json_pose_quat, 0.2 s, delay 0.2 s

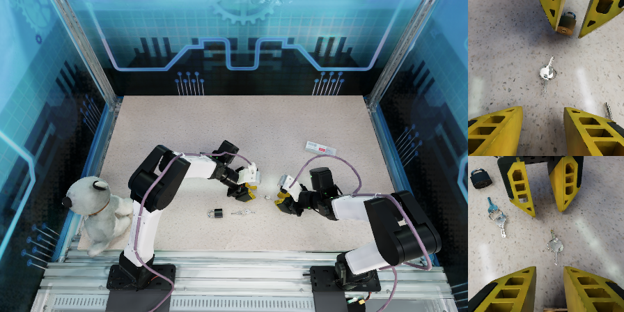R 250 -127 37, 31 72 -62, 90 -42 -4, 21. L 288 -38 16, -16 -74 -65, -99 13 9, 36. Camera -166 19 938, 55 1 -83, 1 -100 -1
{"right": {"position": [0.250, -0.127, 0.037], "rotation": [0.248, -0.765, -0.476, -0.356], "gripper": 0.021}, "left": {"position": [0.288, -0.038, 0.016], "rotation": [0.341, 0.612, -0.671, 0.241], "gripper": 0.036}}

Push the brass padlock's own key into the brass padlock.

{"right": {"position": [0.261, -0.126, 0.043], "rotation": [0.238, -0.763, -0.474, -0.370], "gripper": 0.020}, "left": {"position": [0.286, -0.054, 0.045], "rotation": [0.355, 0.577, -0.678, 0.285]}}
